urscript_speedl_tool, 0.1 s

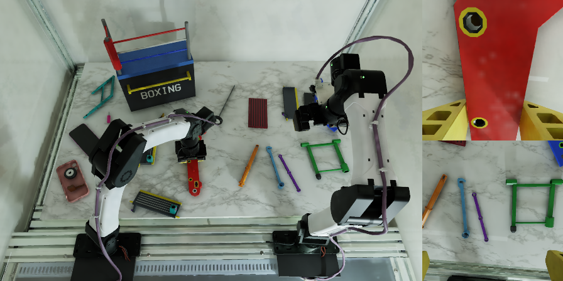R 308 686 450, -3 97 23, 99 0 13, 93. L -63 928 456, 1 100 0, 99 -1 11, 38. Camera 946, 0 87 50, 100 -1 0

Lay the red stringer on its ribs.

speedl(in_tool([0.000, 0.000, 0.000, 0.00, 0.00, 0.00]), a=5) # right
rq_move(0) # right
speedl(in_tool([-0.010, -0.005, -0.119, 0.01, -0.04, -0.04]), a=5) # left
rq_move(255) # left
